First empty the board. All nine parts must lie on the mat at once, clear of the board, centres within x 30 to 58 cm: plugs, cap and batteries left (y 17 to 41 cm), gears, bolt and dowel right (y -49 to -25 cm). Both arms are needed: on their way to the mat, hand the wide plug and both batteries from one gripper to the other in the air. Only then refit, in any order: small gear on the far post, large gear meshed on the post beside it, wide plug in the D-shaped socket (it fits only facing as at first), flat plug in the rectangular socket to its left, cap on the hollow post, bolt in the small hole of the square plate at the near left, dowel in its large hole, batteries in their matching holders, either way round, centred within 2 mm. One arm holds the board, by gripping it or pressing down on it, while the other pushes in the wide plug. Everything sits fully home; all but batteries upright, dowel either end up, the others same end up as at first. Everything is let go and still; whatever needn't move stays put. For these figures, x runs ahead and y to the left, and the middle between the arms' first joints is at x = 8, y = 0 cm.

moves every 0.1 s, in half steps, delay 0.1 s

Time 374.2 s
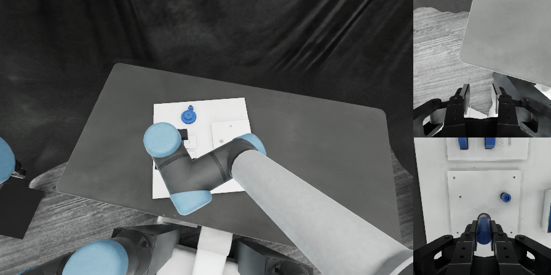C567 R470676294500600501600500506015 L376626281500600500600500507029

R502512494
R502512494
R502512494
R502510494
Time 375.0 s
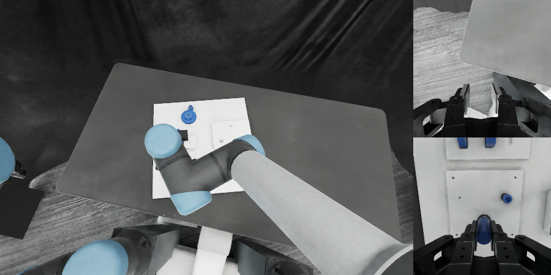C567 R470678294500600501600500506015 L376626281500600500600500507029

R502512494
R502510494
R502510494
R502508494
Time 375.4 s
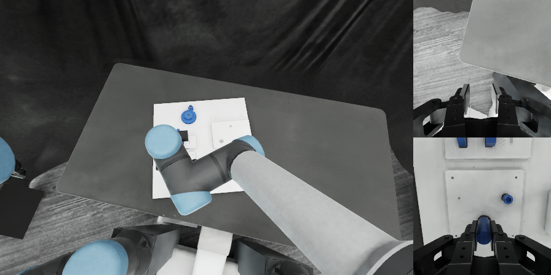C567 R470679294500600501600500506015 L376626281500600500600500507029

R502508494
R502506494
R502506494
R502506494
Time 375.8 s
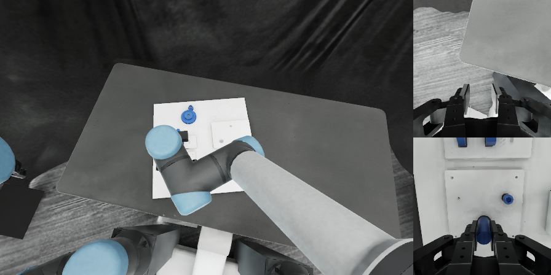C567 R470679294500600501600500506015 L376626281500600500600500507029

R501504496
R501504498
hold
hold
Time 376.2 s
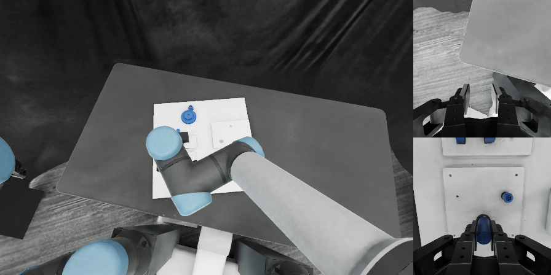C567 R470680293501600501600499506015 L376626281500600500600500507029

R500502500
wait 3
R499502502
hold
hold
R500504500
R500504500
R500506500
R500506500
R500506500
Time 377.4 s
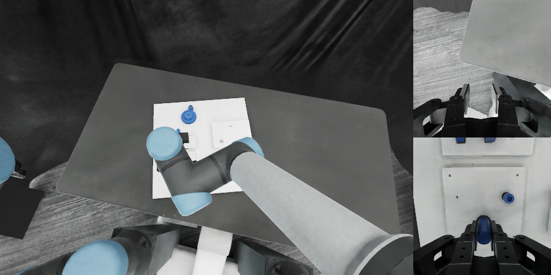C567 R470681293500600501600500506015 L376626281500600500600500507029

R500506500
R500506500
R501504498
R501504498
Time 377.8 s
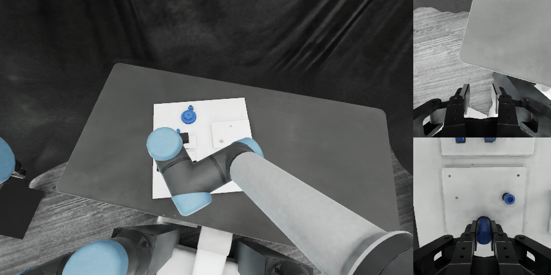C567 R470682293500600501600500506015 L376626281500600500600500507029

hold
R501504498
hold
R500504500
hold
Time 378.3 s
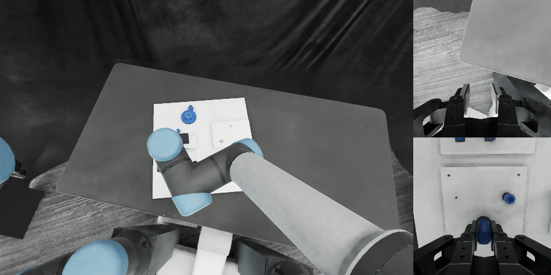C567 R470683293500600501600500506015 L376626281500600500600500507029

R500504500
hold
R500500500
hold
R500498500
hold
R501498498500500500516
R500498500500500500516
R500498500500500500516
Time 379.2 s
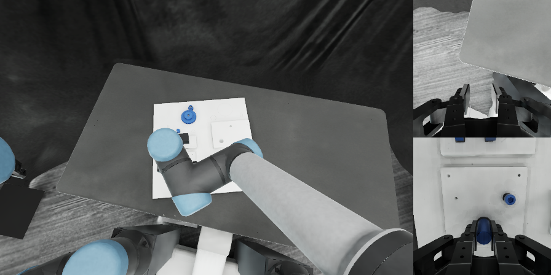C567 R470683293500600501600500506015 L376626281500600500600500507029

R500498500500500500516
R500496500500500500513
hold
R500486500
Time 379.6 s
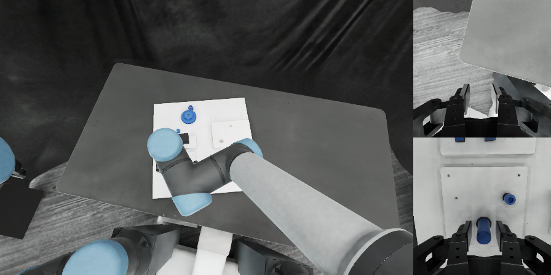C567 R470683293500600501600500506031 L376626281500600500600500507029

R500476500
R499450502
R499428502
R498422503
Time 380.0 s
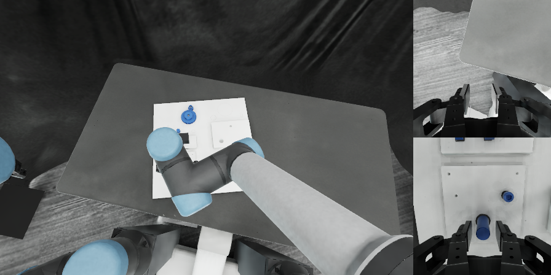C567 R471680293501600500600499506031 L376626281500600500600500507029

R498422503
R498438503
R498452503
R496468505
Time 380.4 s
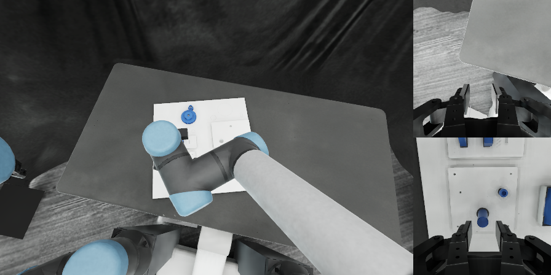C567 R471672292501600500600499506031 L376626281500600500600500507029

R498478506
R498486506
R498490506
R498494503
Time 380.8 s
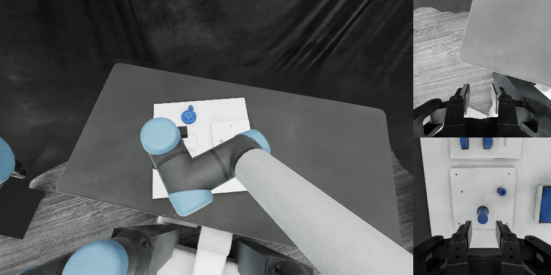C567 R471670292501600500600499506031 L376626281500600500600500507029

R498494503
R498496503
R498496503
R498498503
hold
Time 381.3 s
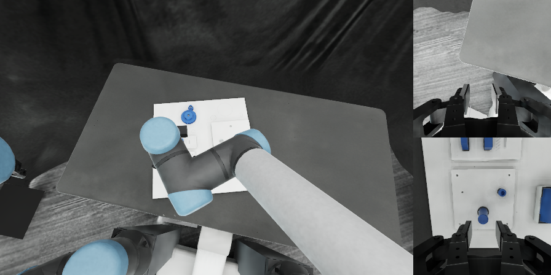C567 R470669293500600501600500506031 L376626281500600500600500507029

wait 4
R502498501500504500500
R500488510500512500500
R500472526500524500500
R498452544500540500500
